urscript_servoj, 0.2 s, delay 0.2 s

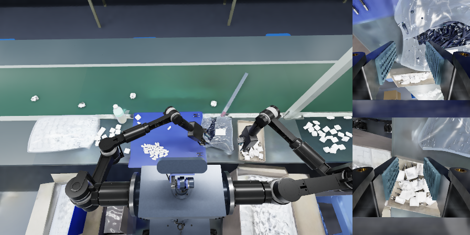R joints 3 8 -119 92 92 -59, 312 -383 141, 0 0 -100, 99 10 0, 33. L joints 12 99 -52 81 -55 47, 383 -185 87, -1 -57 -82, 98 -16 10, 40. Camera -124 12 1325, 48 0 -88, -1 -100 -1
servoj([0.0528, 0.1384, -2.0768, 1.5992, 1.6113, -1.0263]) # right
rq_move(155) # right
servoj([0.2170, 1.7280, -0.9035, 1.4111, -0.9525, 0.8175]) # left
rq_move(133) # left

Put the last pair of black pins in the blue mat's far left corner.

rq_move(151) # right
servoj([0.2693, 1.7849, -0.7559, 1.3160, -0.8981, 0.8261]) # left
rq_move(124) # left
